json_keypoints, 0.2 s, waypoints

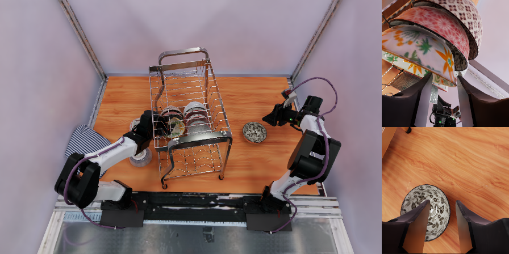R 378 -337 125, 63 62 -46, 55 -78 -29, 35. L 340 115 136, 76 -27 -59, 63 13 76, 36. Camera -178 -5 961, 51 3 -86, 3 -100 -2
{"right": {"points": [301.7, -411.3, 180.2, 362.5, -315.4, 132.5, 392.7, -358.2, 116.5]}, "left": {"points": [248.5, 146.5, 206.9, 357.9, 118.2, 157.6, 322.1, 111.0, 114.6]}}

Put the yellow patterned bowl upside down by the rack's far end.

{"right": {"points": [301.7, -411.2, 180.3, 362.3, -315.0, 132.8, 393.2, -358.7, 116.6]}, "left": {"points": [253.6, 146.4, 212.0, 364.3, 117.7, 166.0, 330.0, 110.0, 122.4]}}
